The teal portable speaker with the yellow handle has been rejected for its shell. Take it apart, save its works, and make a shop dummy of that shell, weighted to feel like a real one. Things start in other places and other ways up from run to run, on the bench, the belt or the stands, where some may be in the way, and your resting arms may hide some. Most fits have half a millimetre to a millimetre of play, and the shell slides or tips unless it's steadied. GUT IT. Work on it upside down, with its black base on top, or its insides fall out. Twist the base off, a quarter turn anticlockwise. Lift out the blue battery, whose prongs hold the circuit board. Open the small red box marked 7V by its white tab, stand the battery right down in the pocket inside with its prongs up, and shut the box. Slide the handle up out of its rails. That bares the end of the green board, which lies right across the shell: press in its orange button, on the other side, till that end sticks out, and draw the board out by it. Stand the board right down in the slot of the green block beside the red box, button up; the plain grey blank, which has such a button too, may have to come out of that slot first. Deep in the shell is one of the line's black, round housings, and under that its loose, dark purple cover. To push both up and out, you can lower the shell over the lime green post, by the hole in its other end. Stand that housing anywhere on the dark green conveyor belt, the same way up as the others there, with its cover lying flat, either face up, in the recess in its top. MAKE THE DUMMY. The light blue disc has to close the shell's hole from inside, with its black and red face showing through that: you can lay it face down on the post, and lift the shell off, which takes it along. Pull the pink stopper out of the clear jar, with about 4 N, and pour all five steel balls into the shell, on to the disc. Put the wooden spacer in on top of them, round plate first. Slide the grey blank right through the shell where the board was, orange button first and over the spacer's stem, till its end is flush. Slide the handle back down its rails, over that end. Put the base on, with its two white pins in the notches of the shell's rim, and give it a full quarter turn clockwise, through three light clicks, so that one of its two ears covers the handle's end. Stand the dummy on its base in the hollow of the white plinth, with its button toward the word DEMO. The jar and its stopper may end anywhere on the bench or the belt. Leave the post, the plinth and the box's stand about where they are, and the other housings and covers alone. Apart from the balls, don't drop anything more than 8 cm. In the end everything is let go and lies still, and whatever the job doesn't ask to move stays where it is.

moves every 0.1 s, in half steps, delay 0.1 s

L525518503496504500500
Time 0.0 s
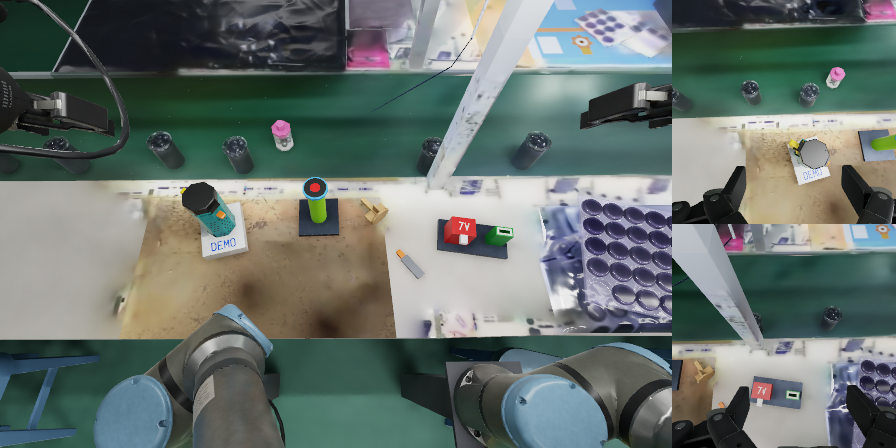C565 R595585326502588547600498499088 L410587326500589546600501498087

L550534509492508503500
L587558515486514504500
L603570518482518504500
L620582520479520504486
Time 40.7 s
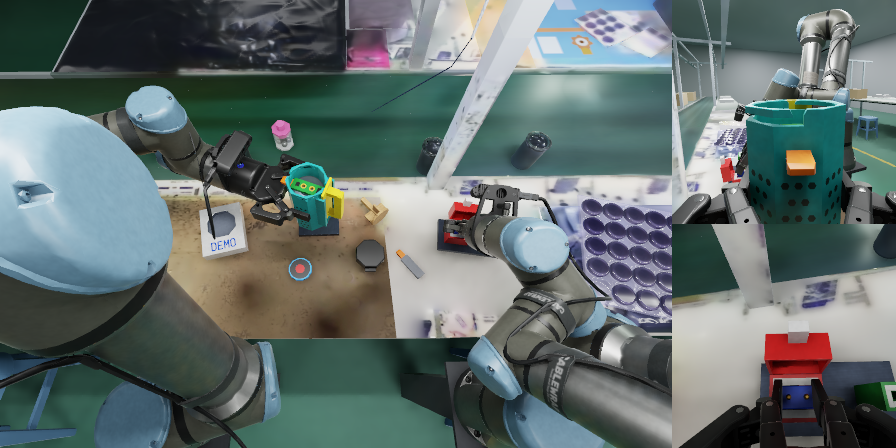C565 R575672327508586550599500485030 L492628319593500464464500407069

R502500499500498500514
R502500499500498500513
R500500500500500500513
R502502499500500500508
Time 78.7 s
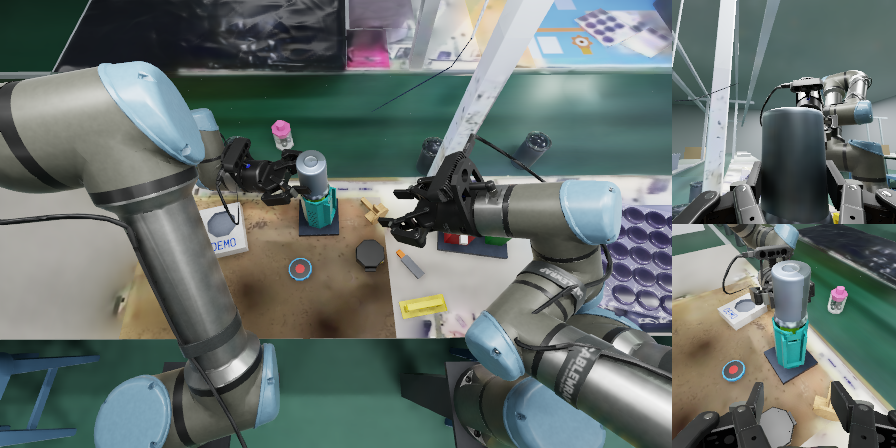C565 R523634319433564538549501587064 L488637339589463474472500404059

L513456513525500494490
L524460527551502487490
L532462537567502482490
L541470547584500476490
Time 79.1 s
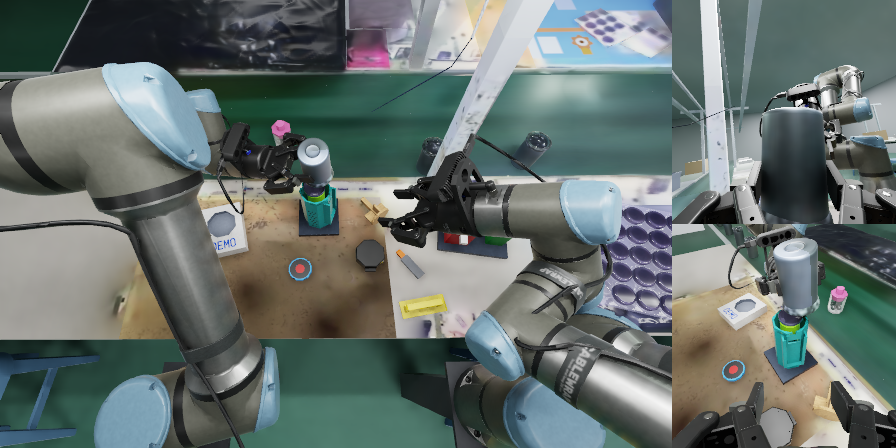C565 R523634319433564538549501587064 L491629342587464466472521406059

L544474548587500474490
L546482551590500475490
L544484553589500476490
L545498557590500477490
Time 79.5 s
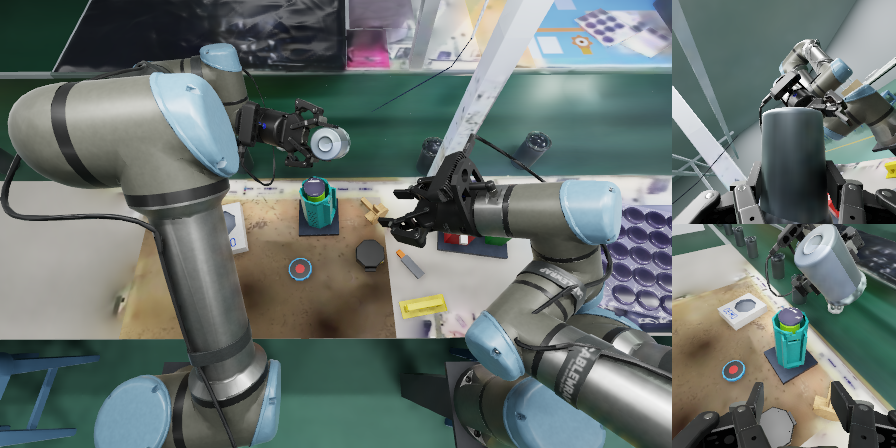C565 R523634319433564538549501587064 L498625350583473450478566428059

L545510561591500476490
L547526568591500476490
L546534570590500475490
L546548575589500476490
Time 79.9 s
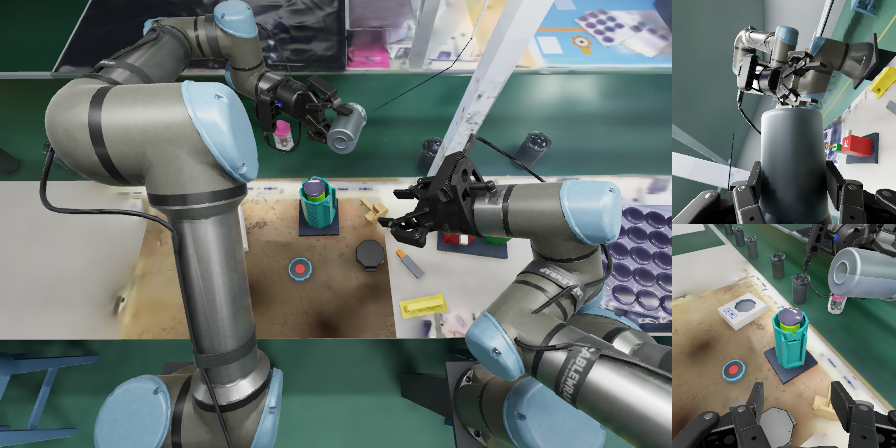C565 R523634319433564538549501587064 L507627363580496440493598484059

L546556578590500475490
L547568584590500475490
L547572586591500476490
L546584589590500477490
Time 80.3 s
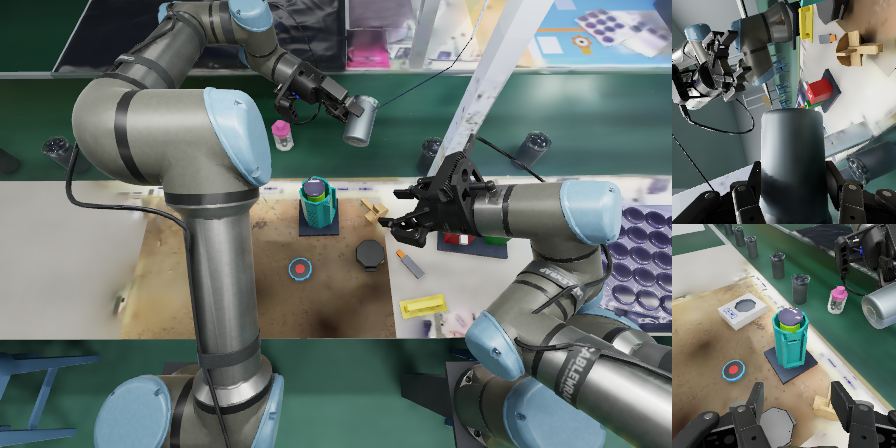C565 R523634319433564538549501587064 L516638378581518444508591541059

L547588591591500476490
L548596593590500475490
L547602595589500476490
L545608592584500476490
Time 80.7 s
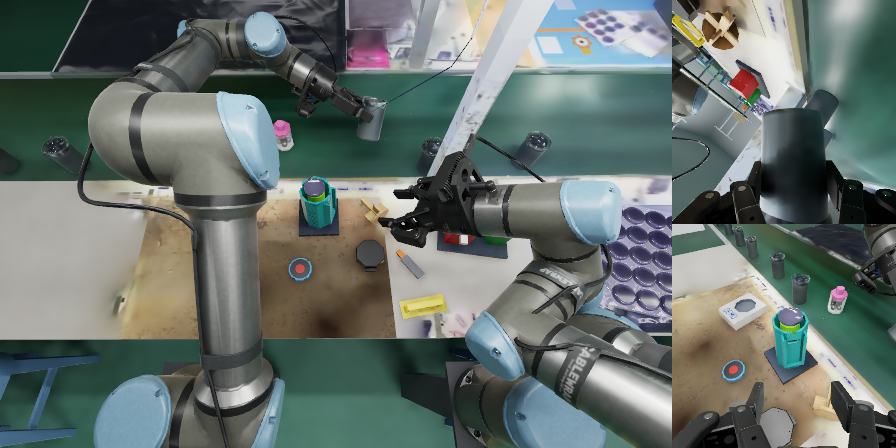C565 R523634319433564538549501587064 L524654395585534460519551584059

L543610589582500477490
L532594563560500484490
L522580543540500489490
L511552517516500495490
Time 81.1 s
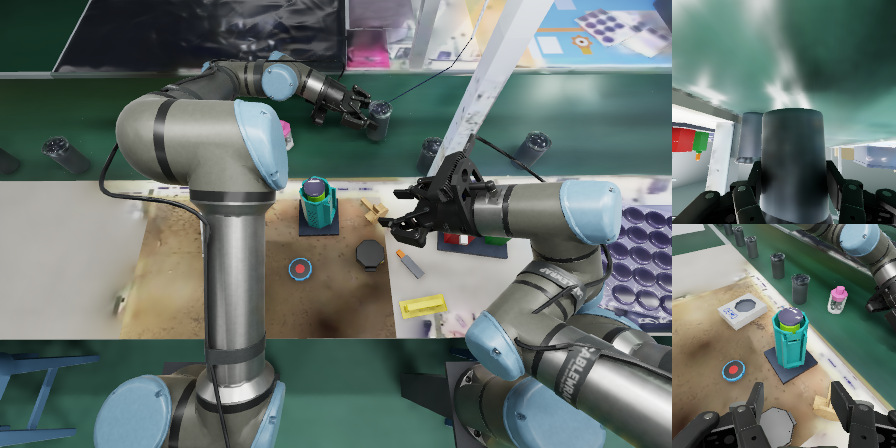C565 R523634319433564538549501587064 L531673409590537477523505597059

L506536506506500499490
L502512499
L501506497
L499502498500502500525
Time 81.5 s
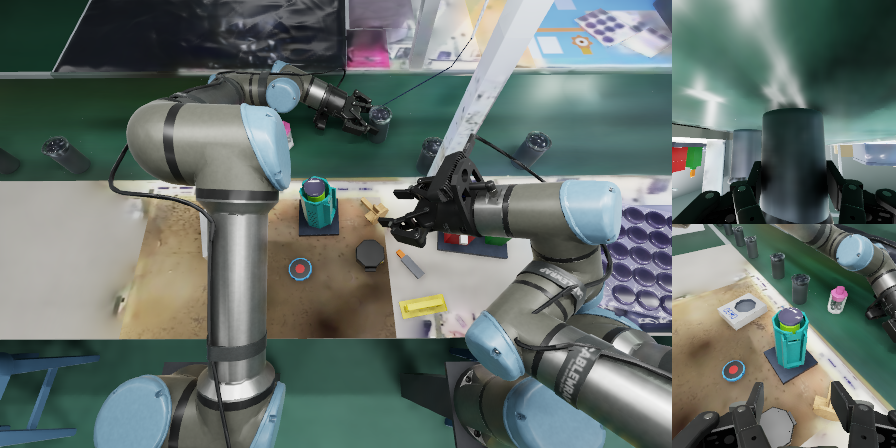C565 R523634319433564538549501587064 L532678411590537479523500597059

L499502498500502500525
L500502500500500500525
L500502500500500500516
hold
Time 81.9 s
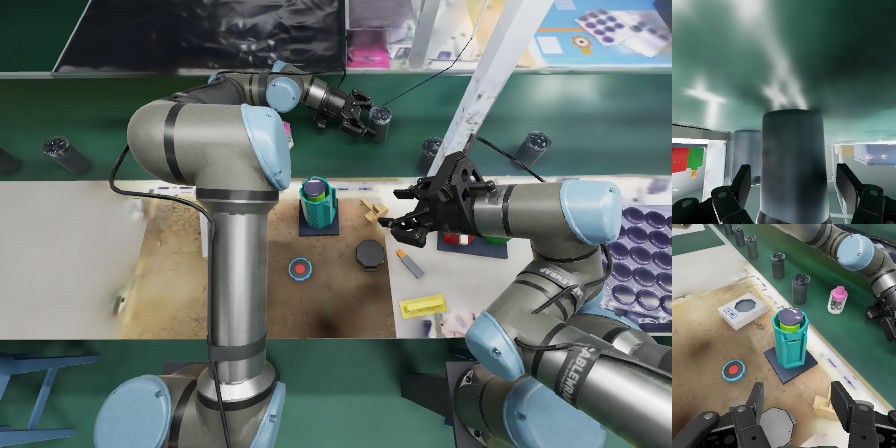C565 R523634319433564538549501587064 L532679411590538479523500597082

hold
hold
hold
R480504513494500487500 L483494503
R458508524487500475500 L466488507
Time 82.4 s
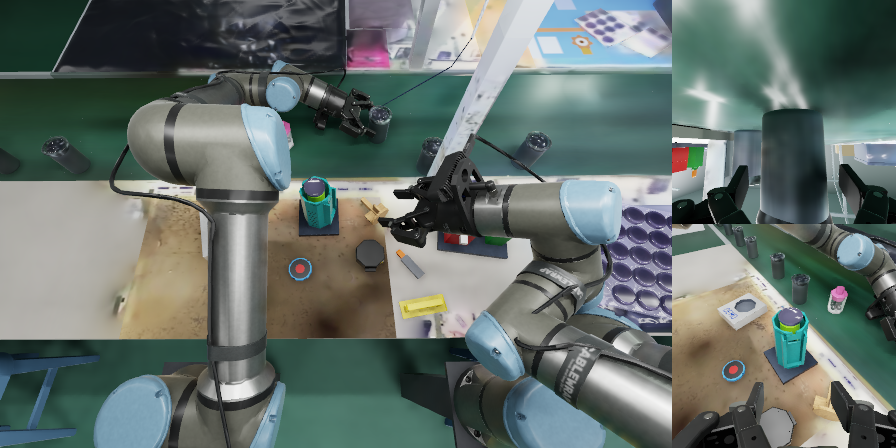C565 R523634319434565537550500587064 L531679411590537478523500597084

R425510542475500456500 L446478515
R411514550469500446500 L438468517
R395516558464500438500 L424438519
R393518559463500436500 L416410517
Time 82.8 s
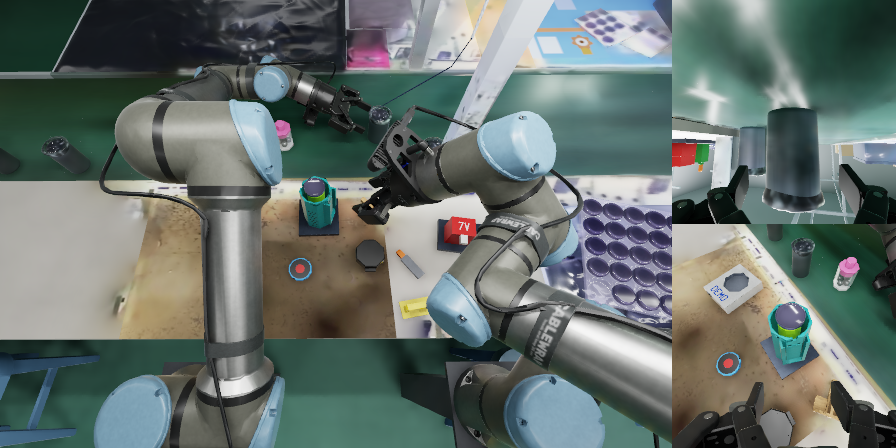C565 R510636327455585526550500587064 L522675413590537478523501597084

R398514556465500439500 L411392515
R407514551468500445500 L410392511
R429512537476500458500 L415430508
R447510528483500468500 L424464507
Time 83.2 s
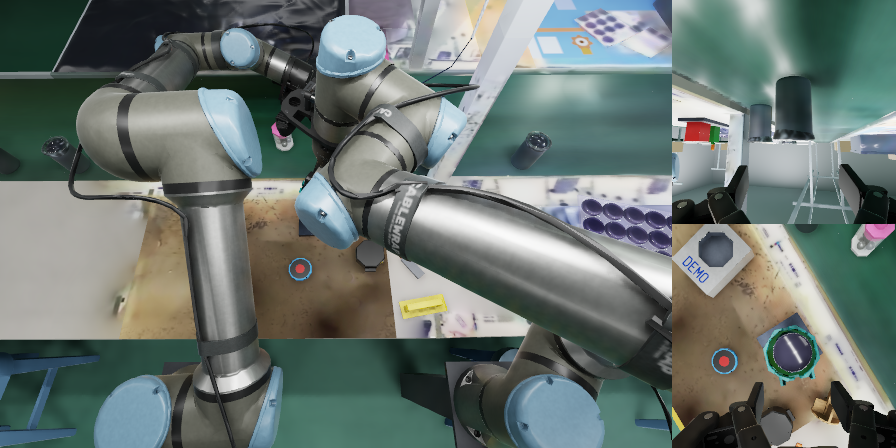C565 R492638337490599505550500587064 L506658415590537478523501597084

R475506513492500484500 L455492504
R489504505496500493500 L480496503
hold
hold
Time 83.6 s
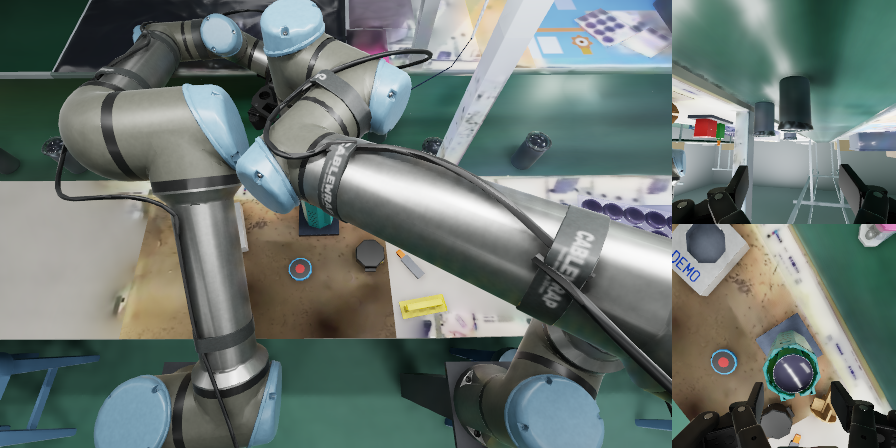C565 R487639340500600500550500586064 L499655415590537478523500597084

hold
hold
R500524500
R499546498
R501558497
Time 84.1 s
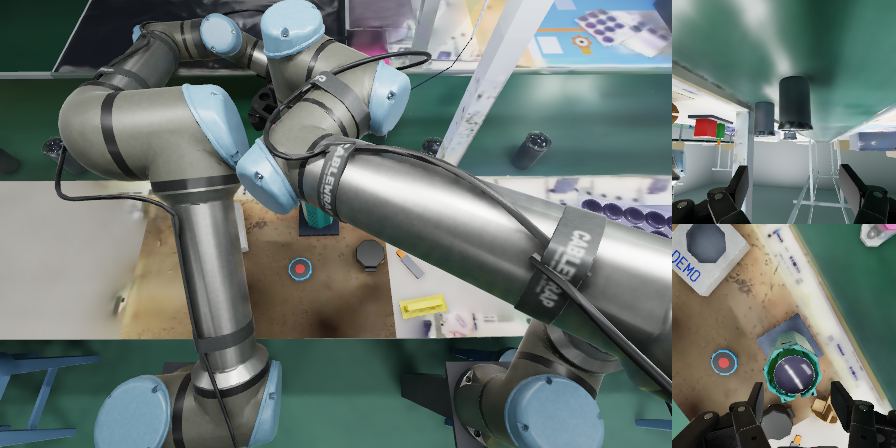C565 R487641340500600500550500587064 L499655415590537478523500597084

R501552497
R500532500
R500516500
R499502498500500500460
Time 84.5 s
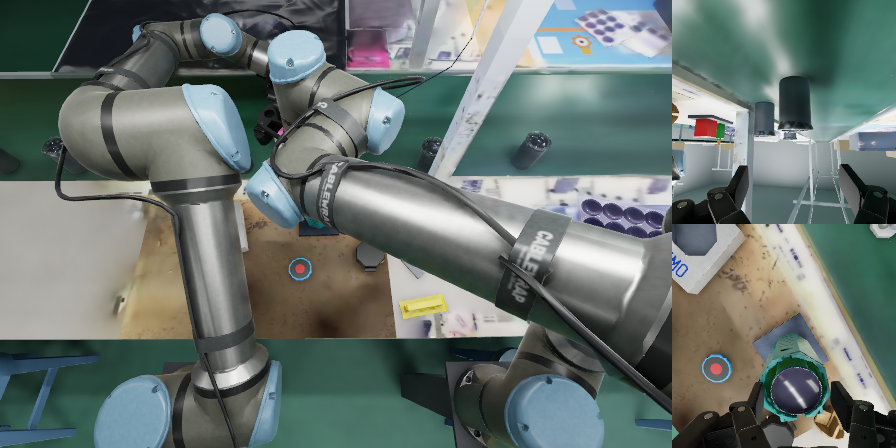C565 R487649340500600500550500587064 L499655415590537478523500597084

R499500498500500500460
R499500498500500500460
R502500499500500500460
R502500499500500500460
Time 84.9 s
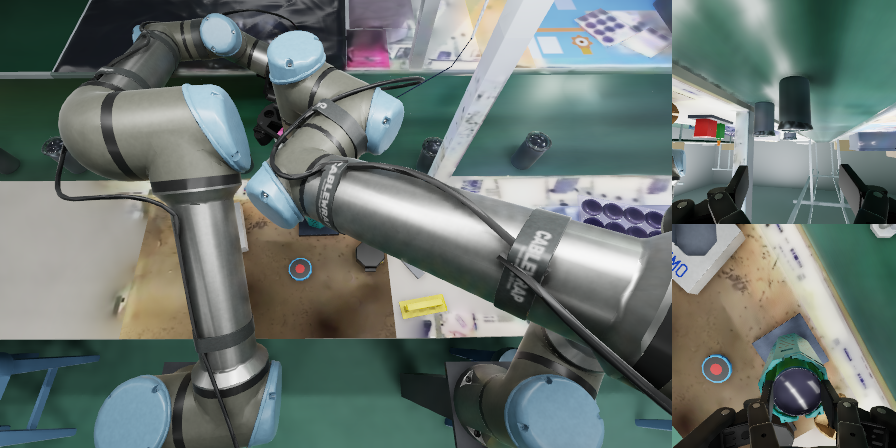C565 R487649340500600500550500587047 L499655415590537478523500597084

R500500500500500500460
R500500500500500500460
hold
L477492479496492505500
L454484456492484510500
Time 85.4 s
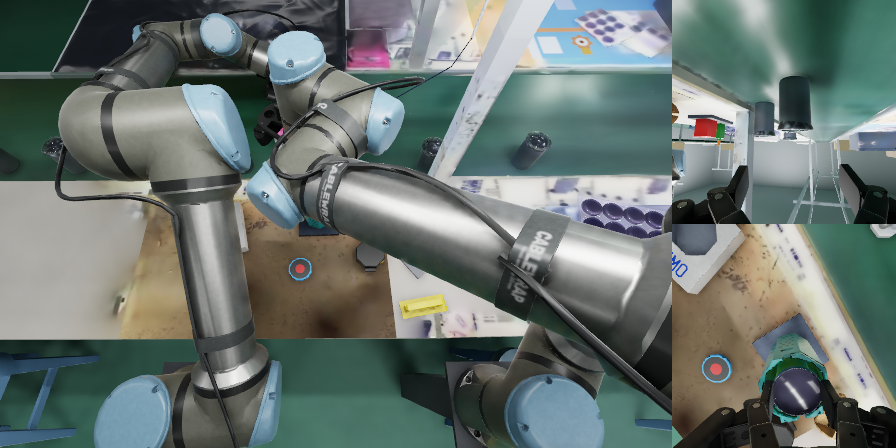C565 R487649340500600500550500587047 L498656415590538478523501597084

R504482507 L427472428486476516500
R508464514 L419466418486472518500
R529458550 L410468400481466523490
R546466582 L409472392481462526490
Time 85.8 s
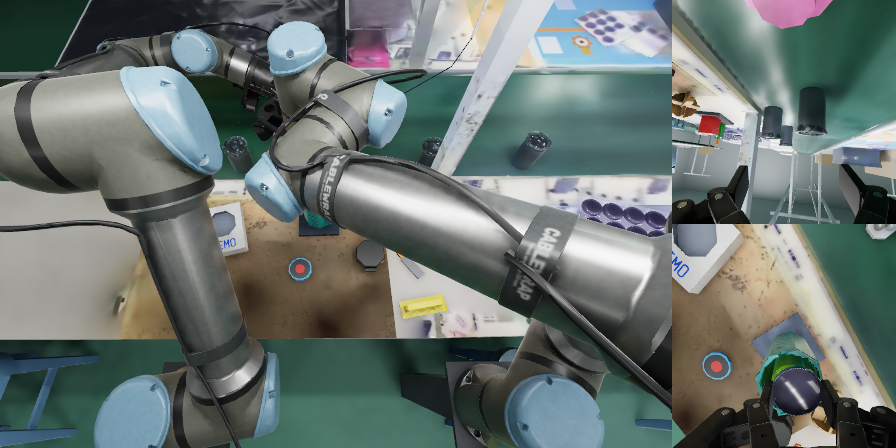C565 R488646341500600500550500587047 L486652403589545488508510599083

R567482616 L412478381478458530491
R572494625 L419482376477454531500
R577510631 L431492369473450533500
R577522631 L437498365474448535500
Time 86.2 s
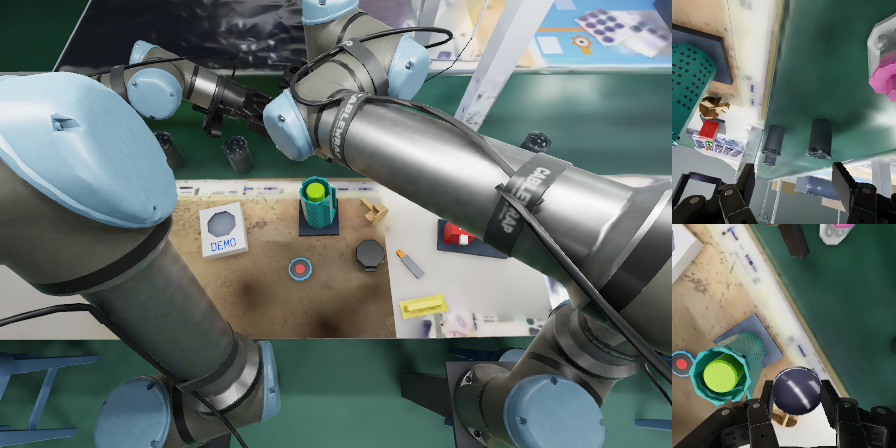C565 R500642361500600500550500587047 L470648381580561504478523595074

R576534630 L453512360471446537500
R575542628 L464518358470444540500
R573548626 L483532355469440541500
R573552626 L495538355469440541500
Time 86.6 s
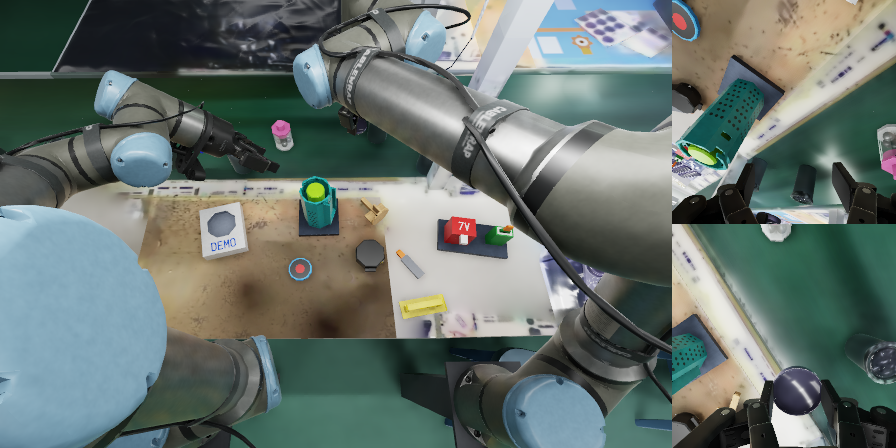C565 R513648384500600500550500587047 L461651355559579515441530575074

R569554619 L516550358470440540500
R564554611 L528556363470442540500
R550542584 L542564370470444540500
R539534563 L549564373471446537500
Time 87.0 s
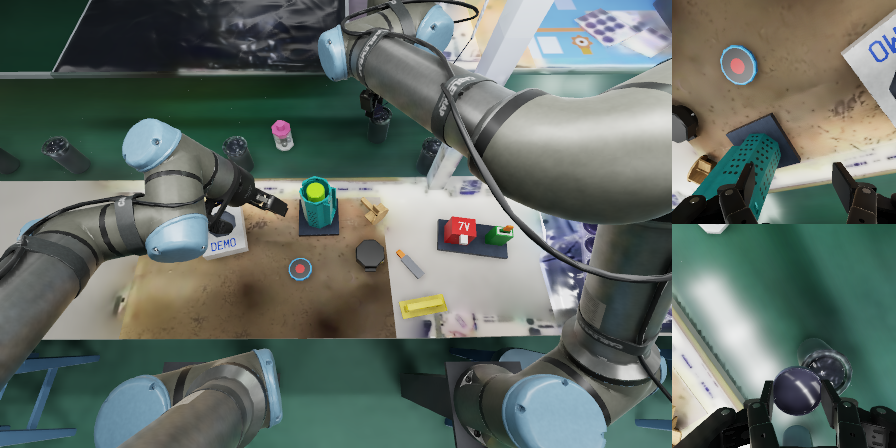C565 R525658405500600500550500587046 L464661329530594515411522541074

R519516531 L552562390475452532500
R509508515 L550558403477456528500
L545550425481466523500
L541542437485472521500
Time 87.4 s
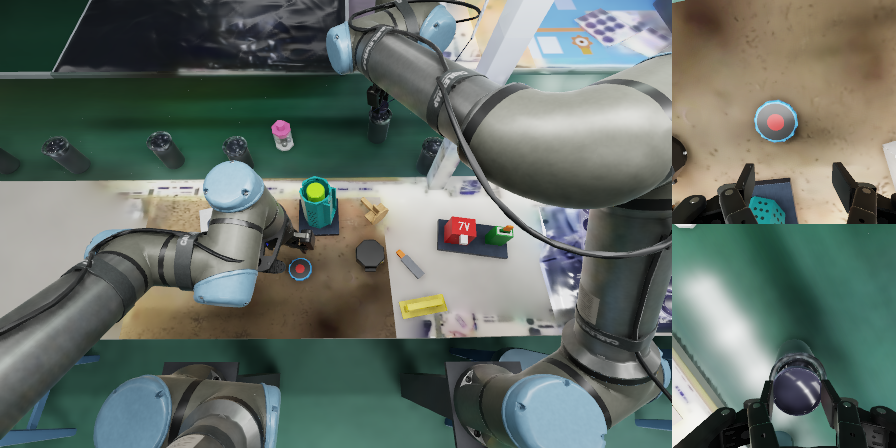C565 R529661411500600500550500587046 L473672310507600505401506510074

L523524465493486511500
L510508486498494504500
hold
hold
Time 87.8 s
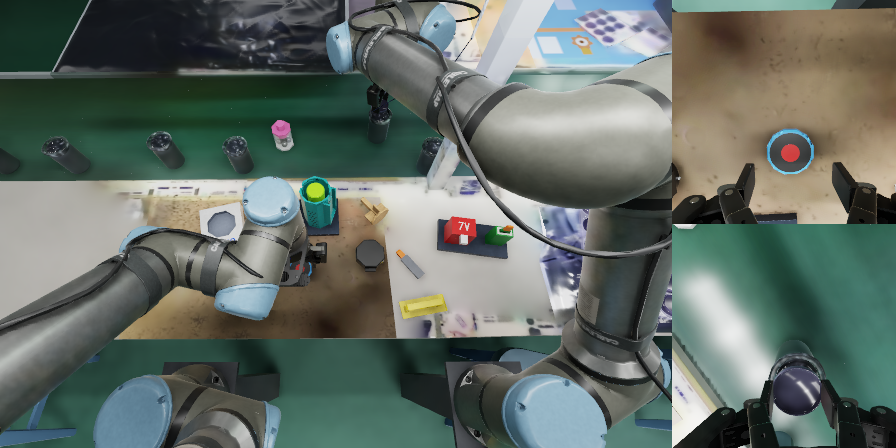C565 R529661411500600500550500587046 L476676304499600500400499500074

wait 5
R502508499
R504516500
R506524499
R507526500
R504528500
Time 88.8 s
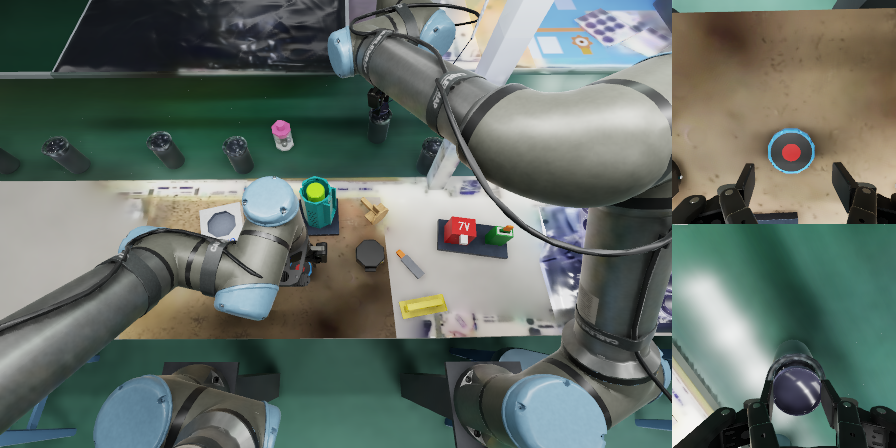C565 R529663411500600500550500587046 L477676304500600500400500500074

R502532499
R501522497
R501510497
R501500497500500500516
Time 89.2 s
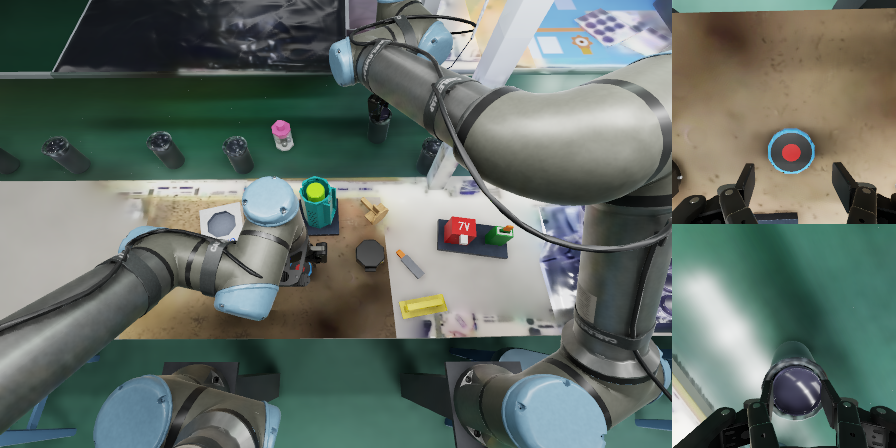C565 R530668412500600500550500587046 L477676304500600500400500500074

R501500497500500500516
R500500500500500500516
R498498501500500500512
hold
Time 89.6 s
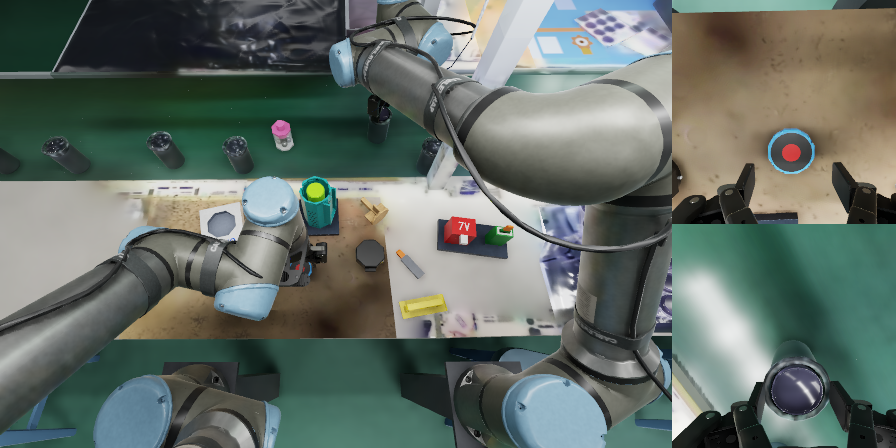C565 R530668411500600500550500587062 L477676304500600500400500500074

hold
hold
L500528500
L500554500
L500566500
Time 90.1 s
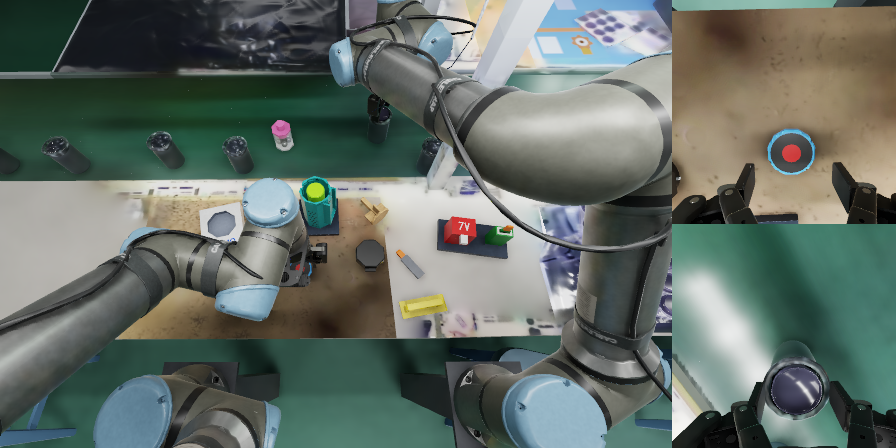C565 R530668411500600500550500587062 L477678304500600500400500500074

L500558500
L500534500
L499514498
L500500500500500500460
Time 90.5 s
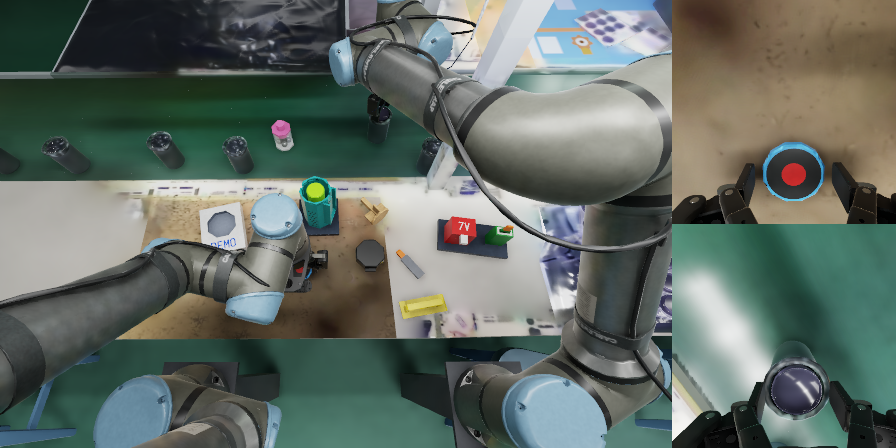C565 R530668411500600500550500587062 L477687304500600500400500500074

L500500500500500500460
L500500500500500500460
L500498500500500500460
L500498500500500500460
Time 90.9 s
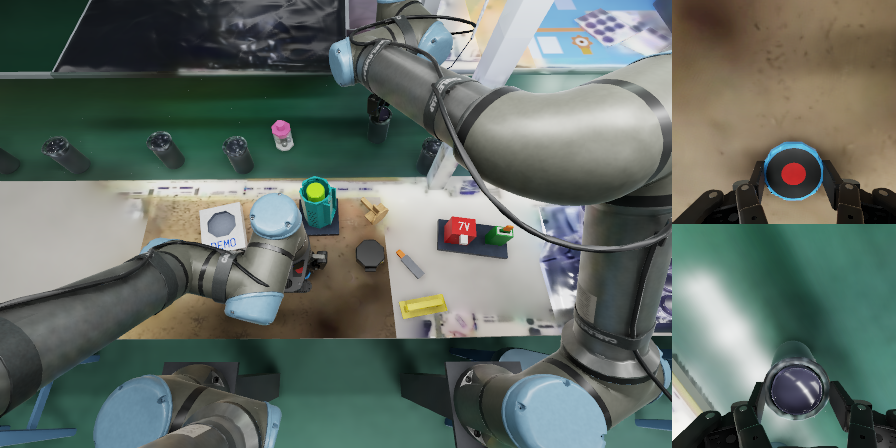C565 R530668411500600500550500587062 L477687303500600500400500500056

L500498500500500500460
hold
hold
hold
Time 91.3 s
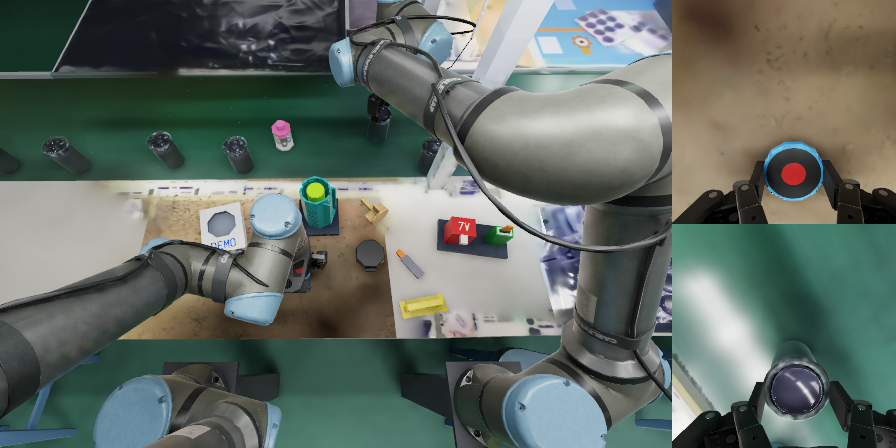C565 R530668411500600500550500587062 L477686303500600500400500500056

hold
R496478498
R492456495501502502500
R464428480506510510500
R438416468511516517500
R408410451514522522500
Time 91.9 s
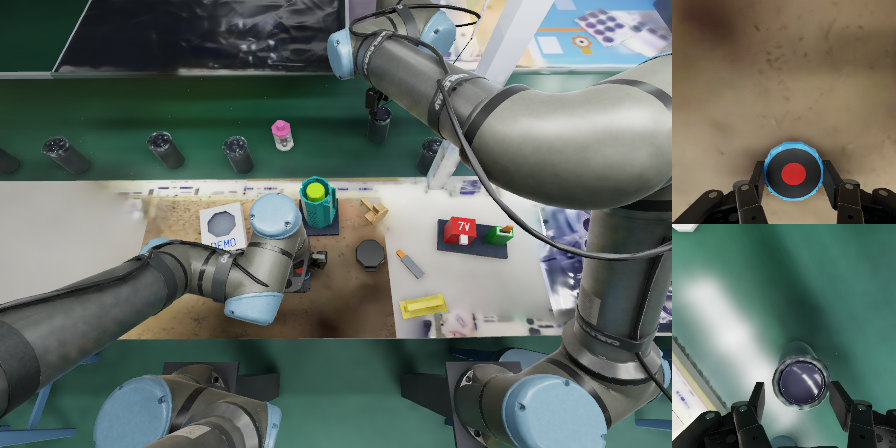C565 R526660409497600501553500585062 L477686303500600500400500500056

R399412447515526524500
R393414437515528528512 L499478503497498499490
R393416434515530531512 L498454504495496496490
R400416423513530539512 L490416518480488482490
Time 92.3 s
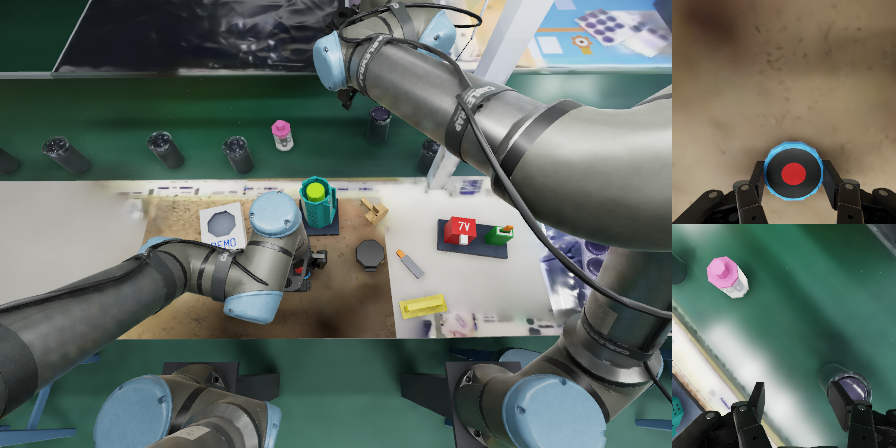C565 R508645399482598512566503575068 L477684303500600499400500500056

R404416418511532545500 L483398525465480470490
R417420403507532552500 L476378541449470456490
R423422395503532557500 L474376542442468451490
R441426381497532568500 L481374549437464447490
